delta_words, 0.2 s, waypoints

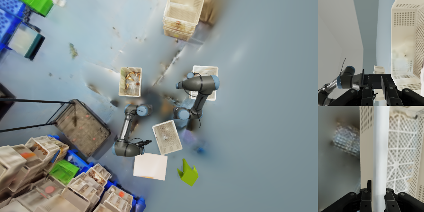R 435 1355 333, 39 92 -3, 92 -39 -7, 18. L -177 1308 -526, 96 0 28, 0 100 0, 21. Camera 1641, -4 100 -1, 100 4 0

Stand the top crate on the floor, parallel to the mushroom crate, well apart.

R right 1 down 81 near 5 tipaway 0 close 18 L right 0 tipaway 0 close 1
